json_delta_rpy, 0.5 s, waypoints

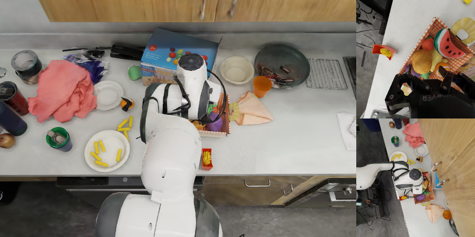R 668 -99 121, 6 -8 -99, 85 53 1, 88. Camera 157 -56 1073, 46 2 -89, 4 -100 0

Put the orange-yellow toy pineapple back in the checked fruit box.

{"arm": {"position": {"x": -100.1, "y": 4.6, "z": 82.7}, "rotation": {"roll": 0.5, "pitch": -6.5, "yaw": 0.0}}}
